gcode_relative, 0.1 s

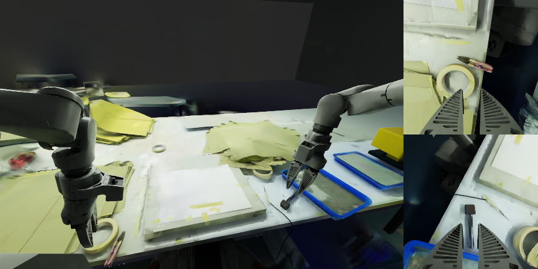R 231 -346 70, -13 20 -97, 80 59 1, 33. L 47 344 73, -4 16 -99, -96 -29 -1, 37. Base. Camera -243 23 553, 89 -1 -46, -1 -100 0

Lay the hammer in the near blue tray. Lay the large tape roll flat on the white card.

T1 G91 G1 X0.9 Y1.2 Z-4.7 A-0.1 B-0.1 C0.1 S34.5
T2 G91 G1 X-2.7 Y-2.0 Z-8.0 A-0.2 B0.3 C0.3 S37.9
